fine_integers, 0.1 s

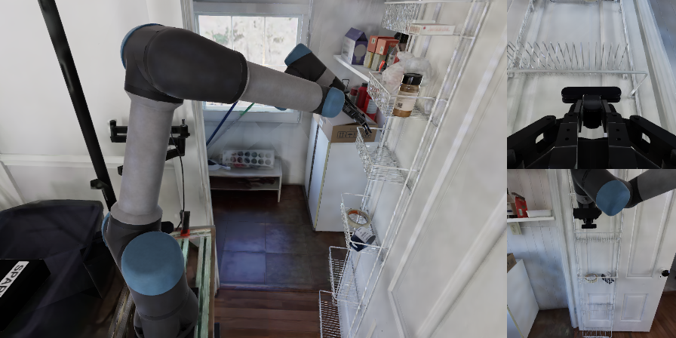R 585 410 366, 76 -18 -63, 23 97 0, 21. Camera 167 -381 672, 8 85 -53, 100 -8 2
58531,41013,36607,2637,22338,-1296,2113

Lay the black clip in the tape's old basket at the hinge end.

62235,40323,33790,2621,22242,-1334,0
